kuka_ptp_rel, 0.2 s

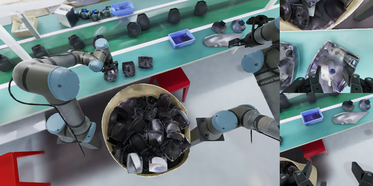R joints -73 -54 -112 -79 83 16, 367 -537 425, 47 0 -88, 0 -100 0, 88. L joints -104 -102 -119 -48 89 147, 439 226 72, -1 0 -100, -33 94 0, 53. Camera -239 13 1098, 43 -1 -90, -1 -100 0

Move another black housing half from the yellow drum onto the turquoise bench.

L: PTP_REL {A1 -0.04, A2 1.10, A3 0.92, A4 -2.19, A5 0.09, A6 -0.03}
L: GRIP(52.1)
